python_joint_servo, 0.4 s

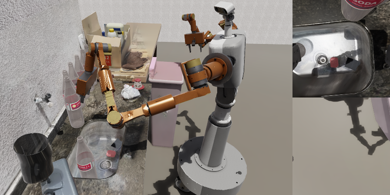R joints 147 -45 -87 -116 109 147 -11, 377 -461 168, -23 4 -97, 97 1 -23, 84. L joints 20 39 -71 -95 -62 118 -54, 651 608 241, 26 9 -96, 33 -94 0, 68. Base. Head 36 38. Camera -66 1264 862, 39 -73 -56, -88 -47 0
right.servo_j([2.572, -0.789, -1.513, -2.021, 1.911, 2.564, -0.191])
right.gripper.move(0.084)
left.servo_j([0.357, 0.674, -1.234, -1.652, -1.076, 2.066, -0.935])
left.gripper.move(0.068)
base.move(0.000, 0.000, 0.000)
head.move(0.621, 0.660)

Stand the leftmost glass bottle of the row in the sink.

left.servo_j([0.028, 0.717, -1.106, -1.406, -1.031, 2.120, -0.779])
left.gripper.move(0.069)
head.move(0.619, 0.661)
